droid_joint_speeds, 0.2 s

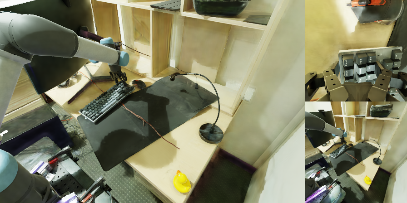R joints -167 -42 75 -119 -103 13, 696 241 48, 0 -23 -97, 0 -97 23, 65. Camera 106 -467 668, 61 45 -65, 60 -80 0

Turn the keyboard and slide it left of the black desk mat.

[0.00, 0.02, 0.01, -0.02, 0.00, 0.00, 0.70]
